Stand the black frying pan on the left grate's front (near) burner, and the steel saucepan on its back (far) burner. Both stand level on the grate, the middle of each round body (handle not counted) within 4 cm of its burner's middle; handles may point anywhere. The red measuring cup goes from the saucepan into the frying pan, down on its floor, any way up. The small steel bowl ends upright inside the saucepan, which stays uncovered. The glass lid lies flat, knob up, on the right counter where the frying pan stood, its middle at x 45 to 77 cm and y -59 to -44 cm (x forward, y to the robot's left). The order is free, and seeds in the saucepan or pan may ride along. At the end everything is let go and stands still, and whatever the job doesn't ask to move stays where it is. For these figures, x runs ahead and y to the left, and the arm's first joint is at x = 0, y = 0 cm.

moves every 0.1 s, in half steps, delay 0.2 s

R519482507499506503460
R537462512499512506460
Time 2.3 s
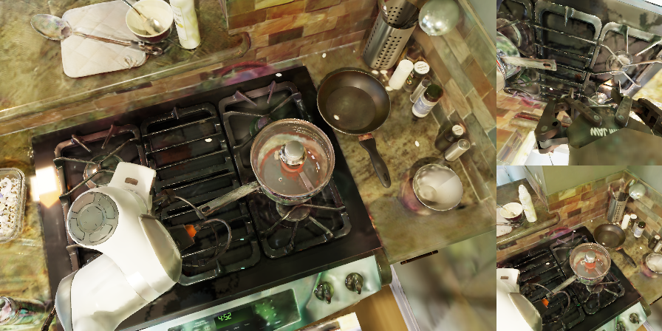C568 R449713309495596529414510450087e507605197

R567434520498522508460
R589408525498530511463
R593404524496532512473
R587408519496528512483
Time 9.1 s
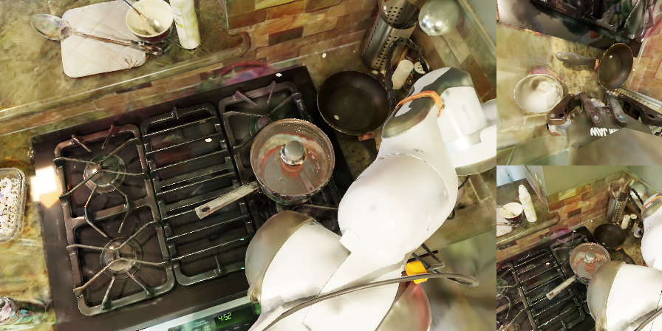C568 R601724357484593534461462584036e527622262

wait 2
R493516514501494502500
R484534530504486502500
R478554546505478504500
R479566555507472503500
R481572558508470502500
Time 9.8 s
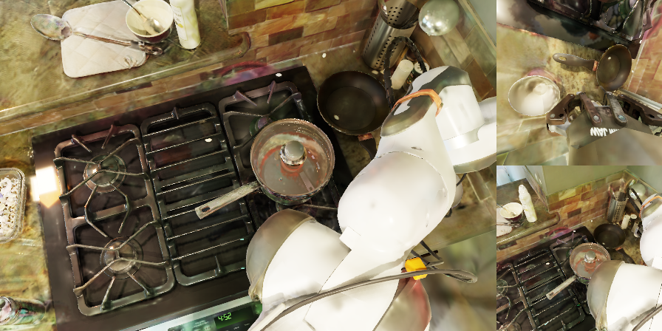C568 R597728362480592535458460581036e528625265

R483572562508470502500
R483570562509468503500
R483568562509468503500
R486566555508474502500
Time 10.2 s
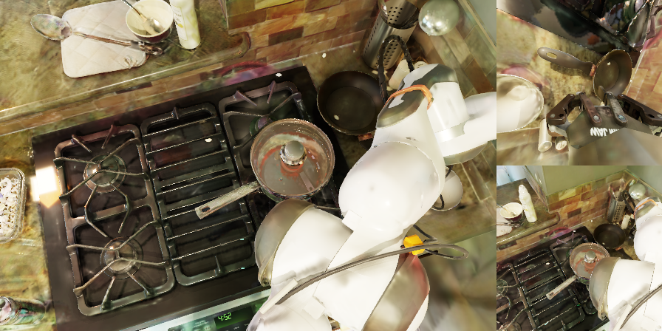C568 R593738369474590534449457575036e531631270

R487564549507480500500
R486562541506486498500
R487558535503490498500
R495540525505494497500
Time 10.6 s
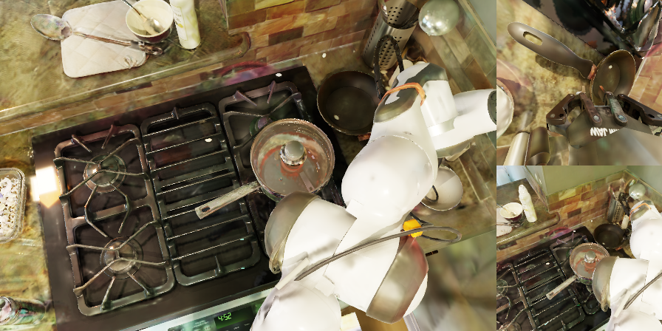C568 R589747376468588534444453568036e535639276

R504522517504496495500
R509508511504496495464
R512500507506496494464
R511498505504496495468
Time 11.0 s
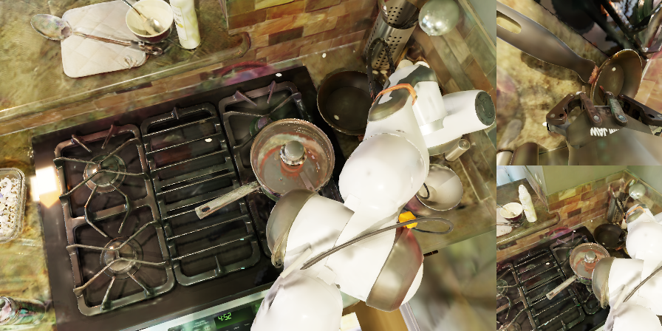C568 R587753378467588533443453568032e535643278

R509500503504496495478
R507502503504498495488
R504504502502500496495
R503504501501500497495
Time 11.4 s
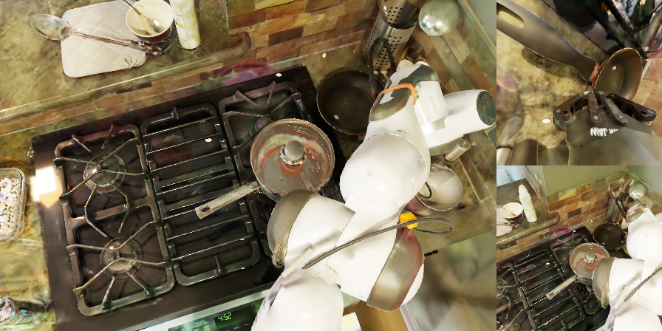C568 R588752379467588534442453566005e536644278

R502504499501500497495
R502504499
R501504497
R501504497
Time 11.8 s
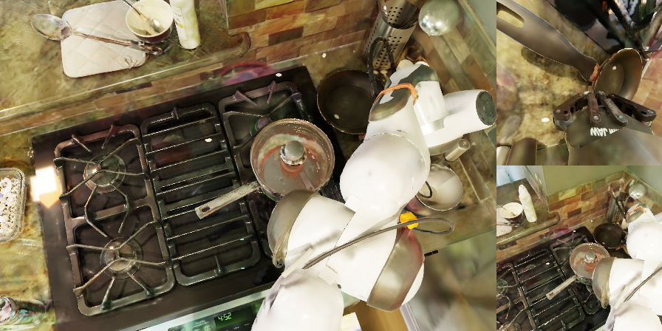C568 R588752379468588535441453565005e536644278

R499504496
R499482496
R498462494
R494424492
R489388488
R484368484
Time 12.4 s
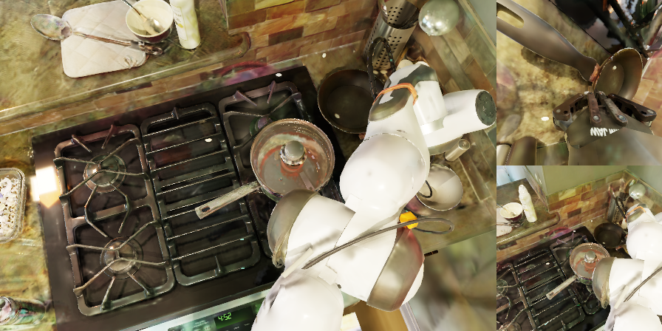C568 R589751380469588535441453565005e535642277

R478358478
R474386476494502506495
R475420473493502507495
R478450474492502506495
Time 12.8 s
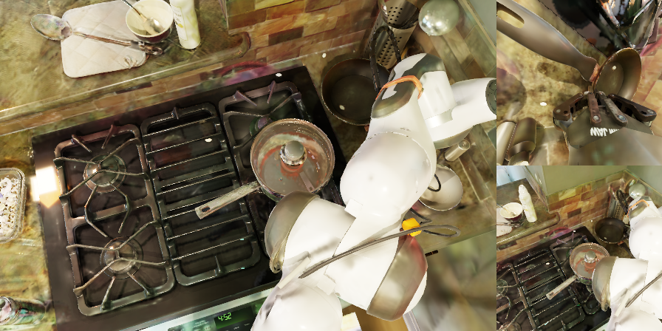C568 R590737381471588537439453564005e534638275

R479468476492500506495
R481472479492500506495
R482468481493500504495
R486466486495500503495
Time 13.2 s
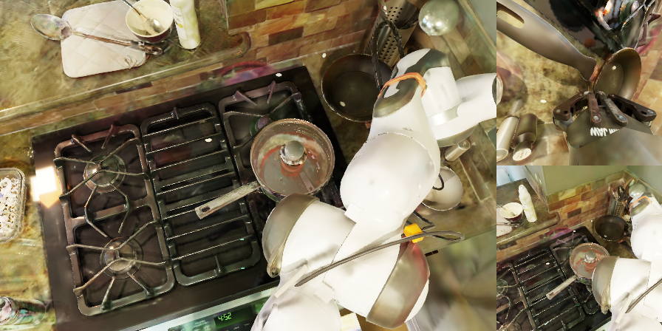C568 R589736379470588537440453564005e533635273

R489470491
R493482493
R498496497
R501506497
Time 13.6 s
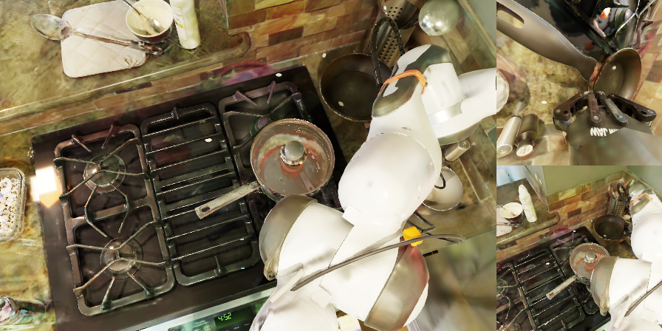C568 R587730378468588535441453565005e532633272

R503510501
R502508503
R504504507
R504502507
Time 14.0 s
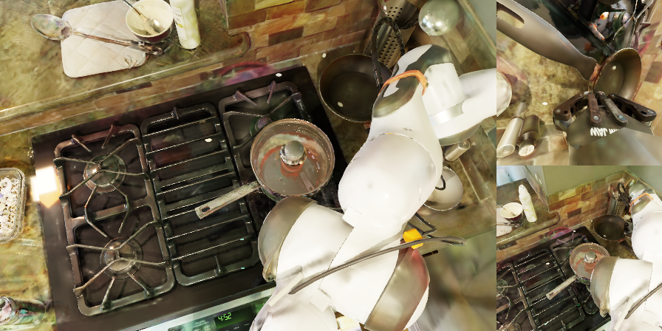C568 R586731377468588534441453566005e532632271

R504502507
R504502507
R504502507
R504502507
R504502507
R504502507
R504502507
R503504505
R502502503
hold
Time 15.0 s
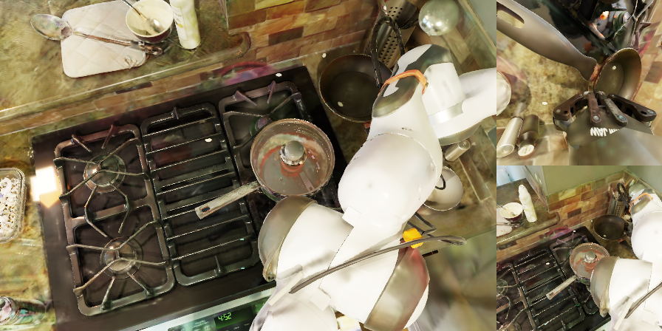C568 R587731377468588534441453566005e532633272

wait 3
R492476491500498500495
R483450482500494500495
R467410469501490502495
R452374453499484503495
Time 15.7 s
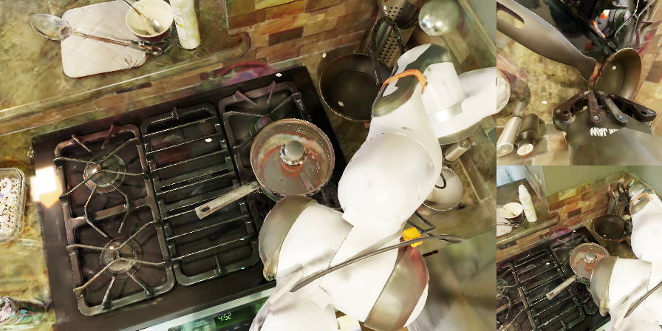C568 R587729378469589534439454565005e531631270

R433354436501482504495
R422348423499480506495
R433394432499486506495
R428416428497488507495
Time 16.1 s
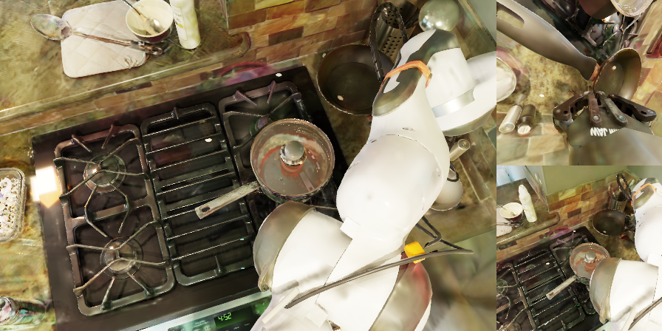C568 R582712375467589533434454559005e529626265

R424434426496488505495
R416446421496486505495
R411446420496484505495
R405452419498484504495
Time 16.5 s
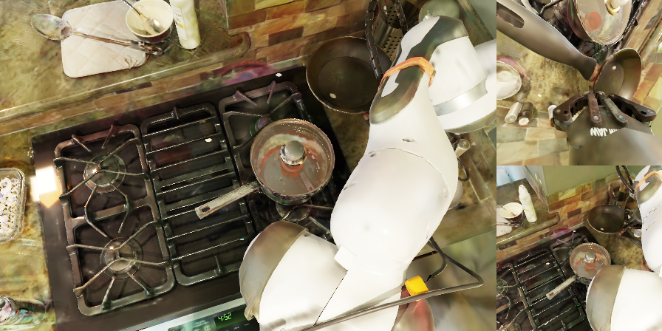C568 R573700367465589530430454554005e524617255

R404458418499486506495
R400468415499486506495
R397478415501486504495
R396486416501486504495
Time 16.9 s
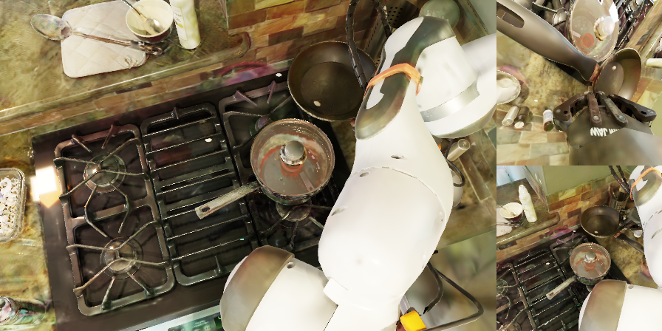C568 R564694361463589527427454550005e520612248

R395492419501486504495
R400494423501488502495
R401496424503488501495
R402496426503488501495
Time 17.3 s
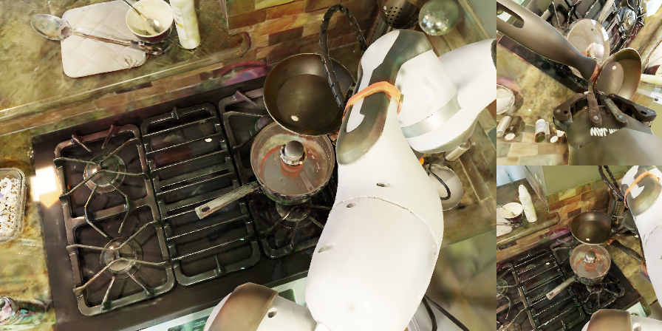C568 R550693352459588523424453545005e516607238

R401496424503488501495
R404496425503488501495
R404496425503490501495
R405496426503490501495
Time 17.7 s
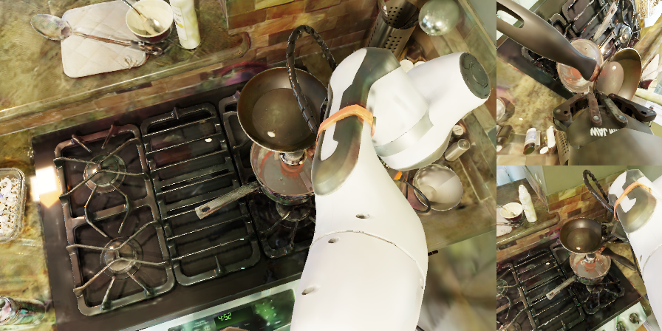C568 R538693345458588521421453539005e513604228

R405496426503490501495
R405496426503490501495
R406496428503492501495
R408496427502492499495
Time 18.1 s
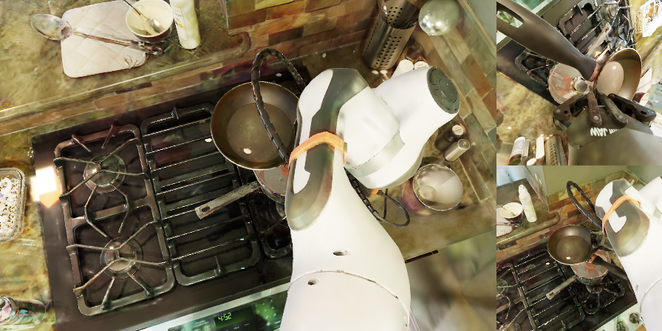C568 R525693337456588518419452533005e510603219

R409496429502494499495
R409496429502494499495
R409496429502494499495
R410498430500494500495
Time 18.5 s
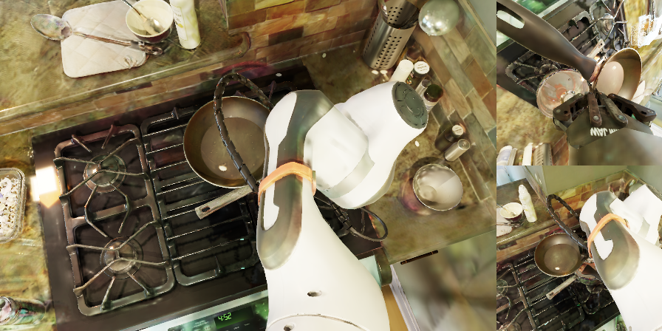C568 R512693329455588516416452527005e508603209

R410498430500494500495
R411498432501494502495
R412498434503494501495
R411496435503494501495
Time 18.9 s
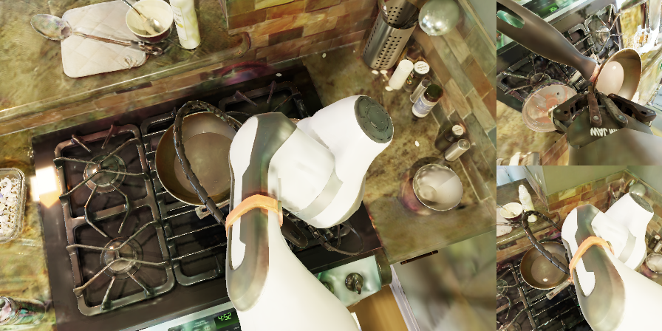C568 R500693321454588512415453522005e507604200

R409496436503494501495
R409496436502496503495
R409496436502496503495
R407498437502498506495
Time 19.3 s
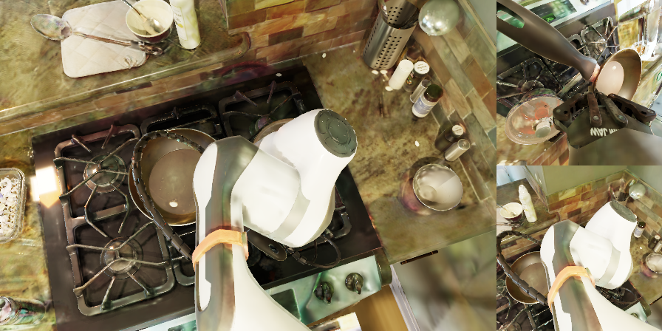C568 R488693313455589509413454516005e506606192

R406500438502498506495
R407506440502498506495
R408510441502496506495
R411518442502496506495
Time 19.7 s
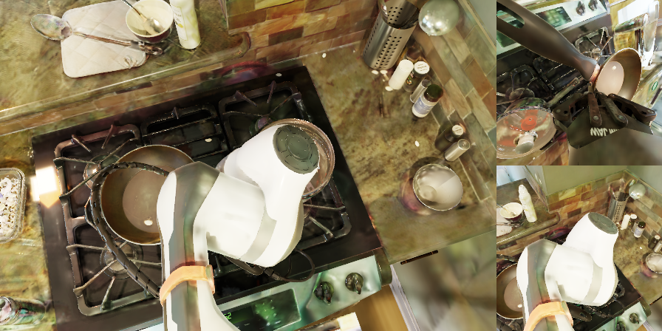C568 R475694306455589507412454511005e506608186

R412522444502496506495
R415532449502494506495
R419540451502492506495
R426554458502492506495
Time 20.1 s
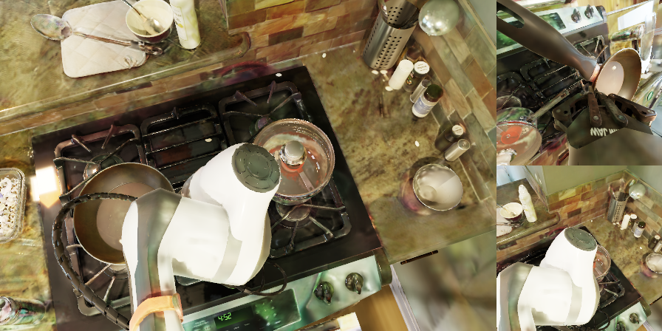C568 R463697299454589504411454505005e507609182

R434564462502490506495
R446576473502490506495
R457586483500488507495
R466592489499488506495
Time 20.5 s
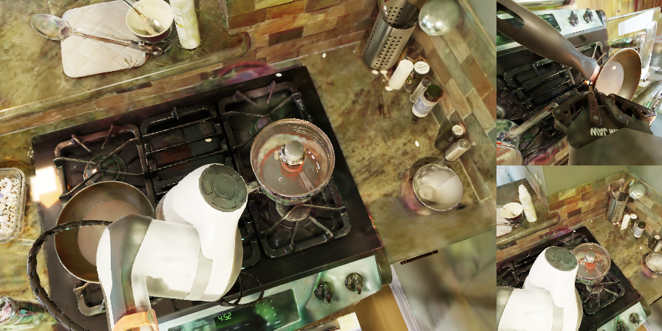C568 R453706293454589503411454499005e509609183

R468596492499490506495
R469594494499490506495
R471586493498492504495
R475570495498494504495
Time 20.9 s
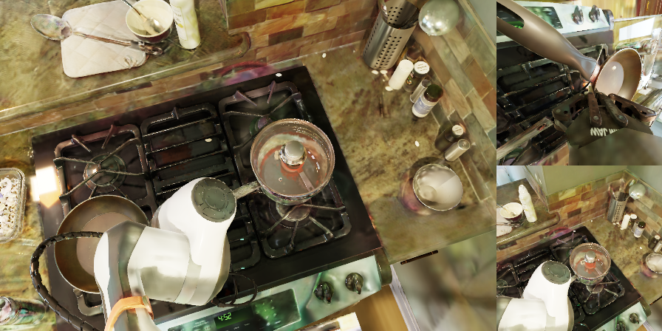C568 R450719292453588500412453493005e508606192

R481558496
R483548497
R488540496
R489528495
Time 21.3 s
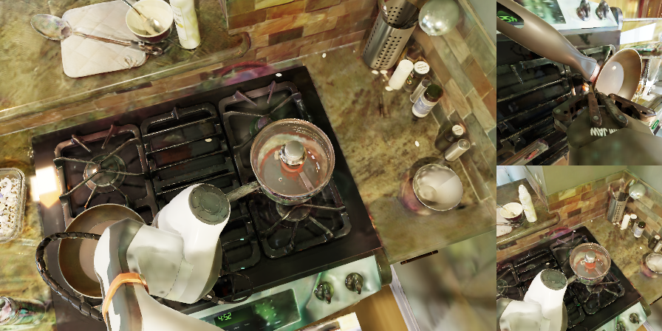C568 R448729292453588498412453490005e507604202

R489522495
R492518496
R492518496
R492520496
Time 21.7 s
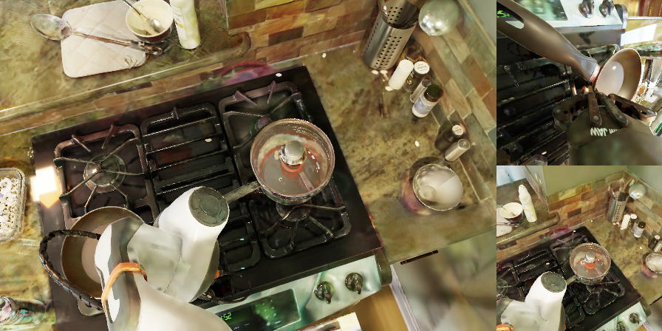C568 R447733292453588498412453490005e505603207

R492522496
R494520494
R494514494
R494506494
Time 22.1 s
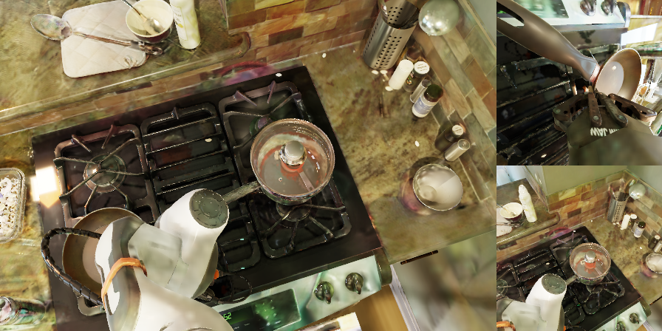C568 R447736292453588498412453490005e504603209

R495502496
R495502496
R497502495
R499502496
